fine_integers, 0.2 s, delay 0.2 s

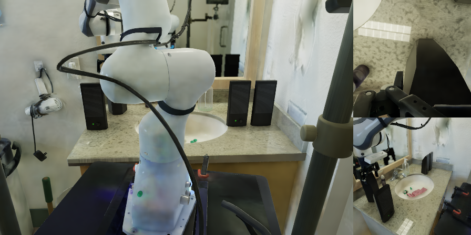R 620 359 172, -2 -1 -100, -32 95 0, 87. Camera -564 -122 526, 90 14 -40, 15 -99 0
61958,35868,17169,5100,-30829,120,8743

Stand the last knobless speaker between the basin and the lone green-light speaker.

62385,36100,16935,5011,-30891,91,8760
